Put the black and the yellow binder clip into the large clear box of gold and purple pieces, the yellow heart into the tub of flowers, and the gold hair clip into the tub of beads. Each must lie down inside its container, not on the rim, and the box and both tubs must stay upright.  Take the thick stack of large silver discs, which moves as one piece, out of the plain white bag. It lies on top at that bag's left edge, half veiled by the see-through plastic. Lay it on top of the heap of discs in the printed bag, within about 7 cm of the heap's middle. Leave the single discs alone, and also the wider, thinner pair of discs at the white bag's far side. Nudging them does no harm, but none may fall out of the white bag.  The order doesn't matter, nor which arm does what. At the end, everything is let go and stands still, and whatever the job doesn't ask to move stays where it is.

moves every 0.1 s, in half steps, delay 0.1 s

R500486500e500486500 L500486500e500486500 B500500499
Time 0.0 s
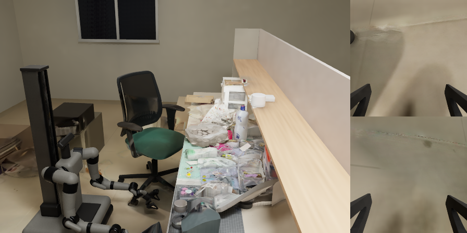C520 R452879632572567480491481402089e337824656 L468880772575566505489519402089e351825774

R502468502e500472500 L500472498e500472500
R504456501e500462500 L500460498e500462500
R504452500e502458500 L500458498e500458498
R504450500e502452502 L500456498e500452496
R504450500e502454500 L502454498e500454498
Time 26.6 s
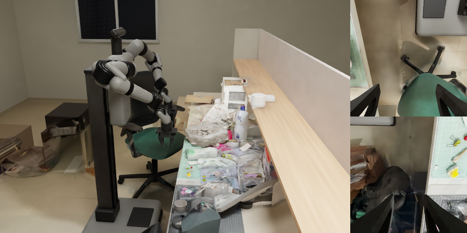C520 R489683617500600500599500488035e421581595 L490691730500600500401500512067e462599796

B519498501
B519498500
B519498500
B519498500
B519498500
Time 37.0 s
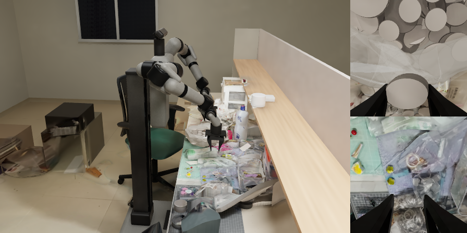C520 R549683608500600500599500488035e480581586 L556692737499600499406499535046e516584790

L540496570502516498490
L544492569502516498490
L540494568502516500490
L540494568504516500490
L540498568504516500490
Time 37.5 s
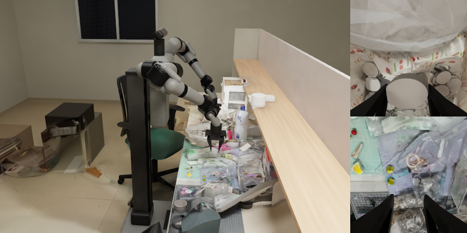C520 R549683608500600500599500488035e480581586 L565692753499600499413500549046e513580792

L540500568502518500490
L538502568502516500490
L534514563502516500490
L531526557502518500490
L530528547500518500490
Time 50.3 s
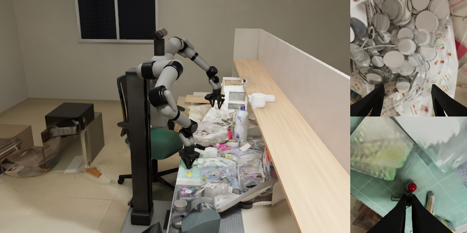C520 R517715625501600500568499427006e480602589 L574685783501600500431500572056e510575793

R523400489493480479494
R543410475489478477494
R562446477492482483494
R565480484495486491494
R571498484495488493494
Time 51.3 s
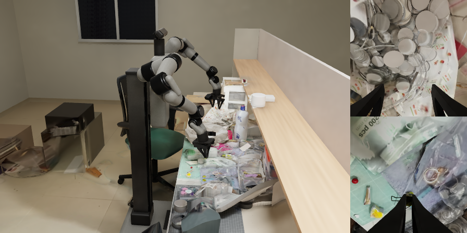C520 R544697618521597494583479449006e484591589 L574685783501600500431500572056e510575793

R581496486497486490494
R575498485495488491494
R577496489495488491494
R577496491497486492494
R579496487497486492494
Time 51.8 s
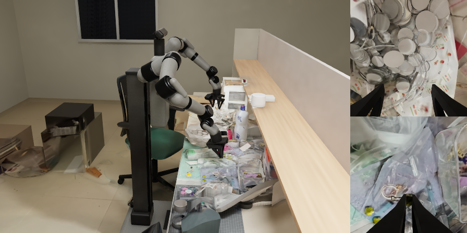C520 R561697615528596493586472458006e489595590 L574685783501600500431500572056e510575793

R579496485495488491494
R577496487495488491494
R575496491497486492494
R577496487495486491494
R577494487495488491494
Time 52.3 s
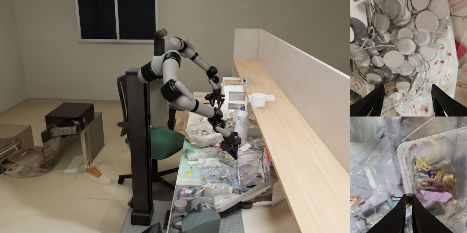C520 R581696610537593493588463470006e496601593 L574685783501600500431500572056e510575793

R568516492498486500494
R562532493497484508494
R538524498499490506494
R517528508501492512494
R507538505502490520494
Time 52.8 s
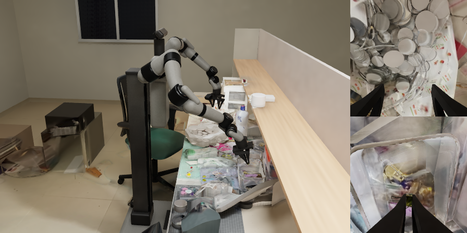C520 R592702608532595495592468480006e504607597 L574685783501600500431500572056e510575793

R506540499500492520494
R506520503499494508494
R507514505501496506494
R504518502501496508494
R504520500499496510494
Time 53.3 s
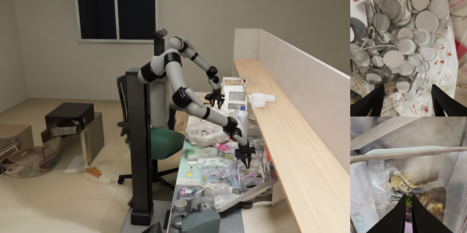C520 R593709608521598497596479484006e508611601 L574685783501600500431500572056e510575793

R502516502499496508494
R504514504501496506494
R504512502501496506494
R502514500501498506494
R500514502501498506494
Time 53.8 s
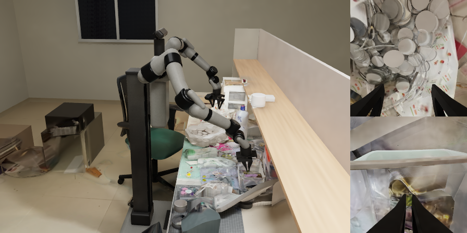C520 R593713608515599498598485486006e511613604 L574685783501600500431500572056e510575793

R502508500
R500502500
hold
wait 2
R500502500498498500514
R500500500500498500513
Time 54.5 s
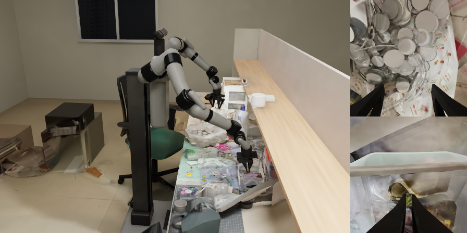C520 R593714608514599497598486487008e512614605 L574685783501600500431500572056e510575793

R500500502500500500510
hold
hold
hold
R492454499496496486500
R488408499493494473500
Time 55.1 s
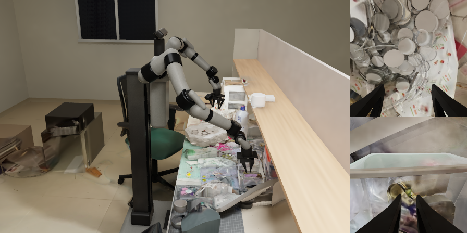C520 R593713609515599497598484488017e511612604 L574685783501600500431500572056e510575793

R466402484491490473500
R445420460488492479500
R427462458491496495500
R423492463494496505500
R432500468496494504500
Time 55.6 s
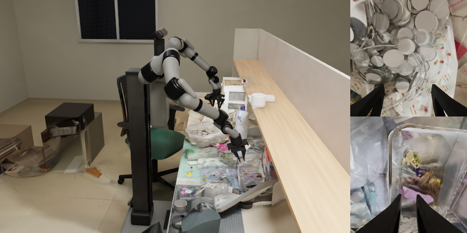C520 R582697604530595492595470496017e498597593 L574685783501600500431500572056e510575794

R456498483
R456498481498496504500
R444498482498494504500
R427502474497494506500
R455498479
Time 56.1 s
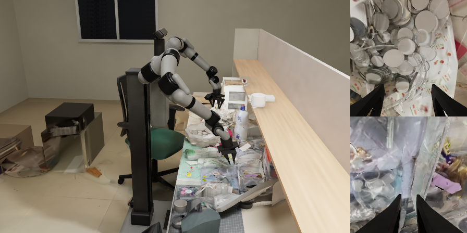C520 R566697597525596491597475501017e490590590 L574685783501600500431500572056e510575794

R457498481498496502500
R446500482498492504500
R424504473497494508500
R451502479
R456500485498494502500
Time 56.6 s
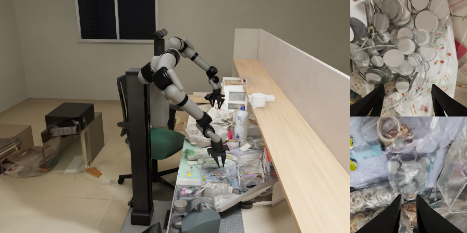C520 R553698591520597489598480504017e484584590 L574685783501600500431500572056e510575794

R446500484498492502500
R424504473497494506500
R452502481498496504500
R456500485498496504500
R446500484498494504500
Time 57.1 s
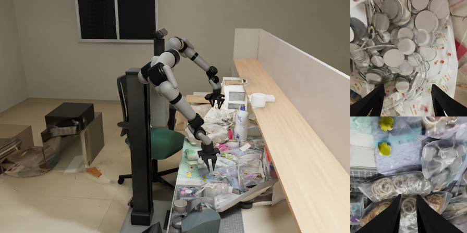C520 R542699586517598488598484508017e480580590 L574685783501600500431500572056e510575794

R425502475499494506500
R450502484498496504500
R454502483498496504500
R445504480498494504500
R429506476497494506500
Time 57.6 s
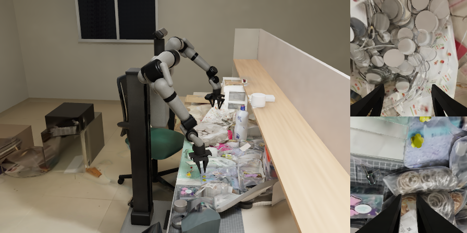C520 R528700582514598487598488513017e477576590 L574685783501600500431500572056e510575793

R447504478496496504500
R470516487499496506500
R483526494501496508500
R484530502501496508500
R492524503501494506500
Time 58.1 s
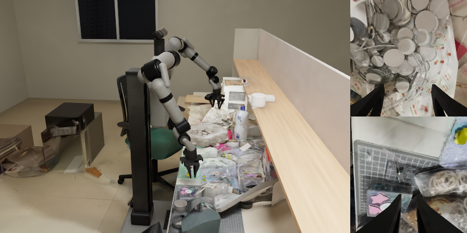C520 R519704578508599486599495516017e476577590 L574685783501600500431500572056e510575794

R496518498498496504500
R496514498498498504500
R494514503500498504500
R496512498500498504500
R496510496500496504500
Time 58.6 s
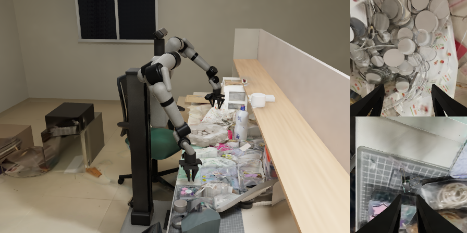C520 R517709577503599485598499518017e477581589 L574685783501600500431500572056e510575794

R498510500
R500506502
hold
hold
hold
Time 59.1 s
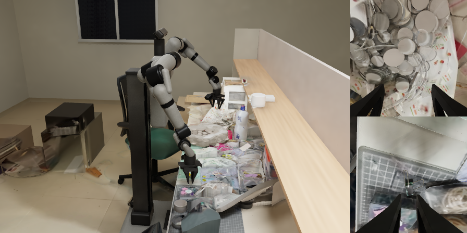C520 R517711577503599486598500519017e478582589 L574685783501600500431500572056e510575794

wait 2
R500504498500498500506
R500510496500496500506
R500508496
R502508498
R504510496500496498500
R502508498
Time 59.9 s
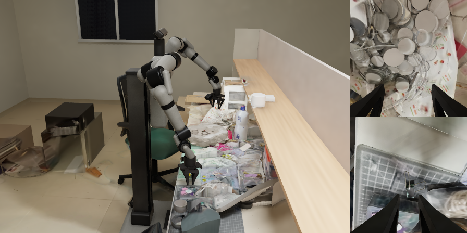C520 R517713576502599485598501522022e479584589 L574685783501600500431500572056e510575794

R500510500
R502512500
R502510500
R502510500
R504510498
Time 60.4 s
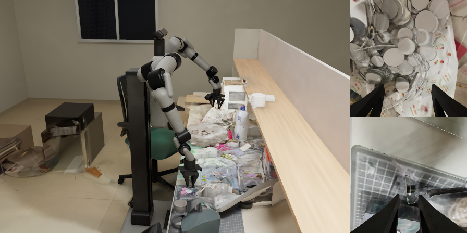C520 R516716576502599485597501522022e480586589 L574685783501600500431500572056e510575794

R502508498
R500504502
hold
R504498500
hold
hold
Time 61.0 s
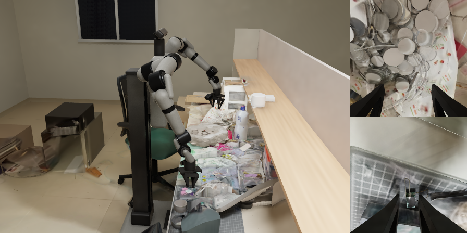C520 R516717575503599486597501522022e480588589 L574685783501600500431500572056e510575794

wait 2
R500500500
R500500500500500500478
R500500500500500500478
R500500500500500500491
R500500500500500500492
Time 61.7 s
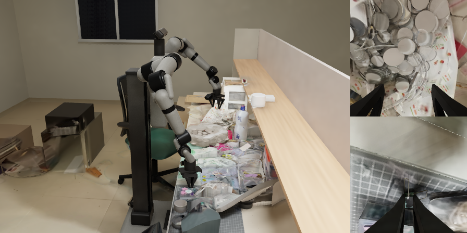C520 R517717575503599485597500522009e479586589 L574685783501600500431500572056e510575794

R500498500500500500492
R500498502502500500492
R499454508501504492492
R497410512502506484492
R518392514502510480492
R535402508500512480492
R559442519502508484492
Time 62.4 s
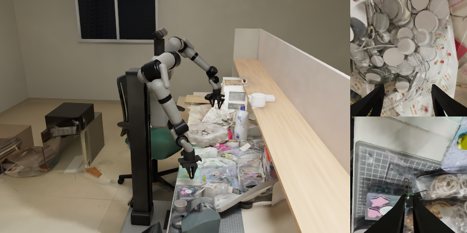C520 R521700579516598487597487519009e475576590 L574685783501600500431500572056e510575794

R563478523505506491492
R567496524505506493492
R575494521503506492492
R569496520501506494492
R569496520503506494492
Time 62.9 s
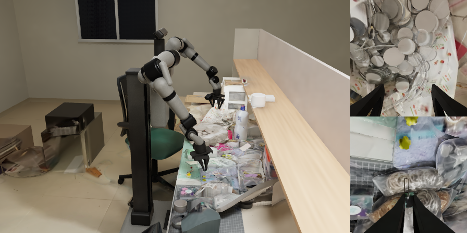C520 R538697585523597489597479515009e477577590 L574685783501600500431500572056e510575793

R571496522503506494492
R571496518503506494492
R569496522503506494492
R569496520503506494492
R569496524503506494492
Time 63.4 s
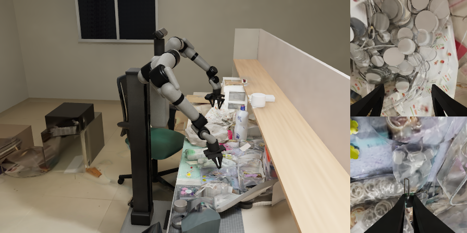C520 R556697590530595491595471511009e483584589 L574685783501600500431500572056e510575793

R569496522503506494492
R569498524505506493492
R569498522505506493492
R567498522504506496492
R565500525504506496492
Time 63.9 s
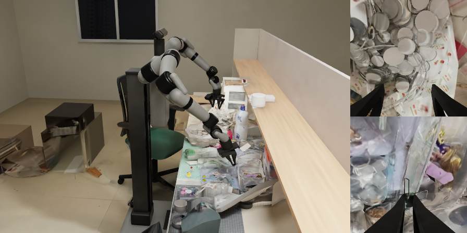C520 R573696594536593491593465507009e490591590 L574685783501600500431500572056e510575793

R568498526505506493492
R569498524505506493492
R561518523506506501492
R557534523507506509492
R535530520505502509492
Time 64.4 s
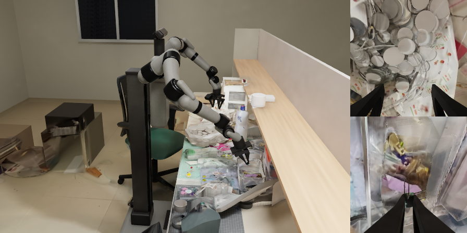C520 R592698598538592492593462500009e499601594 L574685783501600500431500572056e510575793

R514534518506500513492
R501542506505502522492
R498542502505504522492
R499524510503500512492e512524513
R499518508503500510492
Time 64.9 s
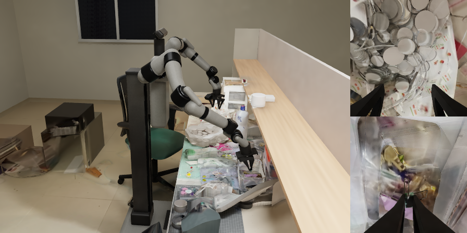C520 R594706600527596495596473498009e506608599 L574685783501600500431500572056e510575794

R494522503503502512492
R496522504503500512492
R499518506503500510492
R498514504503500508492
R498514504501500508492
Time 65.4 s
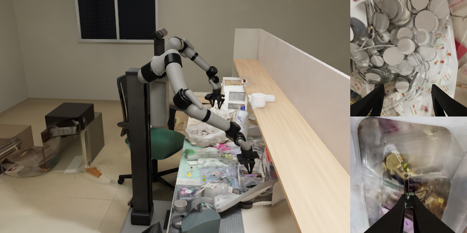C520 R594712601519598498598481497009e509613602 L574685783501600500431500572056e510575794

R496514500501502510492
R498512502503502508492
R498506502
R496502502
R496500502
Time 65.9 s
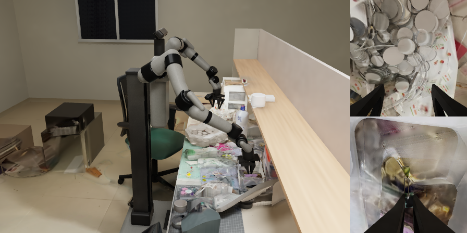C520 R594714601515599498599485495009e511614604 L574685783501600500431500572056e510575794

hold
hold
hold
hold
hold
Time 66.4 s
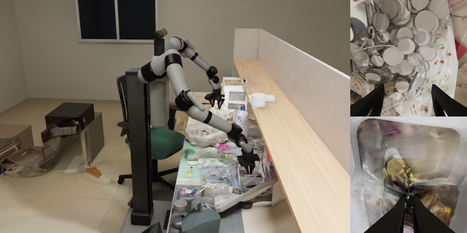C520 R593714601514599498599485495009e511615604 L574685783501600500431500572056e510575794

R500498500500498500514
R500498500500498500513
R500498500500500500511
hold
hold
hold
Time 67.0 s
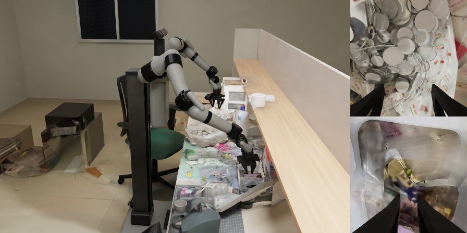C520 R593714601515599499599485496020e510613603 L574685783501600500431500572056e510575794

R494458499498508486500
R490418499499516472500
R481402496500518466500
R474410481498522466500
R447448492500520484506
R428480504502518502506
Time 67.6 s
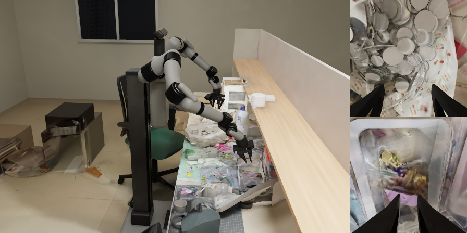C520 R589694602538592495591462482022e498602593 L573685783501600500431500572056e510575794

R421494509505518509500
R454494505502510504500
R456498503502510504500
R439504509503514506500
R419508517505514509500
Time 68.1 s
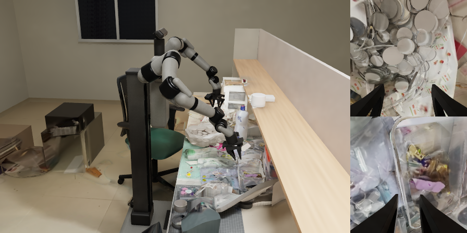C520 R576694605533594494590467472025e493595591 L573685783501600500431500572056e510575794

R447506508503510506500
R450502504502510504500
R437502509503514506500
R419508517505516509500
R447506508503510506500
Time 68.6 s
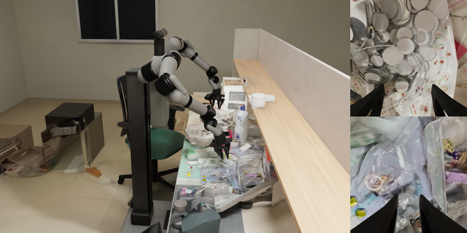C520 R559695609526597495588474460025e487591589 L573685783501600500431500572056e510575794

R450502506502510504500
R437502509503514506500
R417508518505514509500
R445506508503510506500
R448502506503510506500
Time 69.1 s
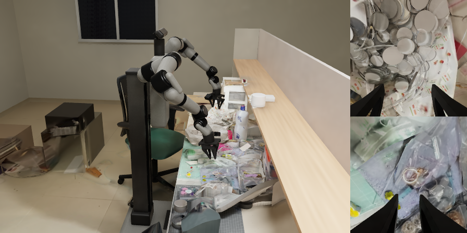C520 R545697612521598496585480452025e483587589 L573685783501600500431500572056e510575794

R437502509503514506500
R419506515503516510500
R445504508503510508500
R451508508503512506500
R441514511503516508500
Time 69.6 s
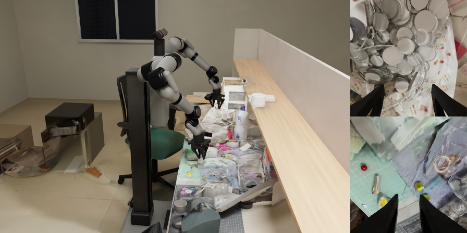C520 R532698614516599495581484443025e480585589 L573685783501600500431500572057e510575794

R428520520507516511500
R453512511505510507500
R478520503501508508500
R490528503501508508500
R490532503501508510500
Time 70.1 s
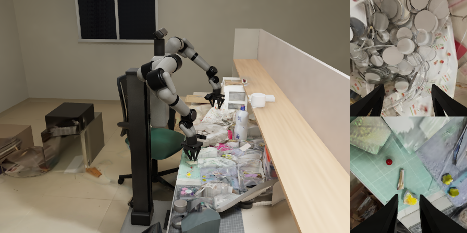C520 R521704618507600499576494436025e479587589 L573685783501600500431500572057e510575794

R498524498501508506500
R498520500503506506500
R496518500501504506500
R496514500501504506500
R496514502503506506500
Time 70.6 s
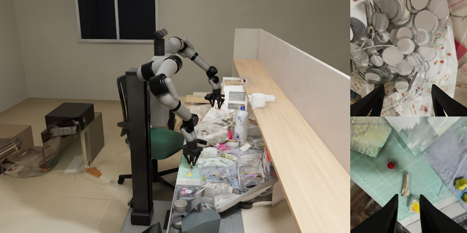C520 R521709618502600499574498433025e481593589 L573685783501600500431500572057e510575794

R496514500501506506500
R496512500500504504500
R498506502
hold
hold
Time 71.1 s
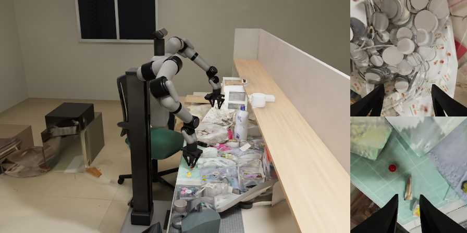C520 R520711618500600500573500432025e482595589 L573685783501600500431500572057e510575794

hold
hold
hold
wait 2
R498504498500502500500
R496510496500506500500
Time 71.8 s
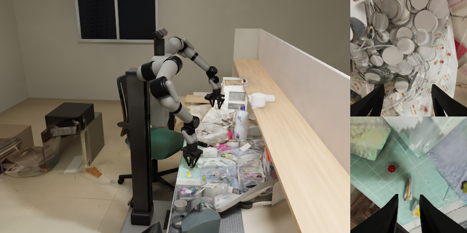C520 R520711618499600500572501431025e482595589 L573685783501600500431500572057e510575794

R498510498
R502510500498504498500
R504510498498504498500
R500508498
R500508496
